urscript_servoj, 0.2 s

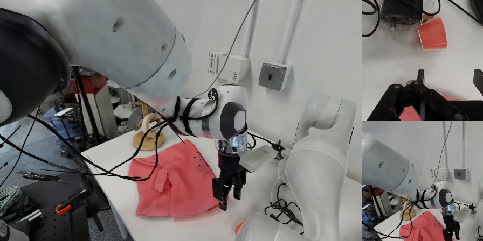R joints -42 44 36 -102 -54 119 -78, 594 -185 88, -16 -34 -93, -96 -17 22, 69. Camera 292 -408 598, 43 73 -53, 86 -50 0
servoj([-0.7278, 0.7620, 0.6291, -1.7835, -0.9453, 2.0845, -1.3619])
rq_move(51)

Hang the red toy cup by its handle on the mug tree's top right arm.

servoj([-0.7535, 0.7836, 0.6163, -1.7938, -1.0093, 2.1557, -1.4772])
rq_move(50)
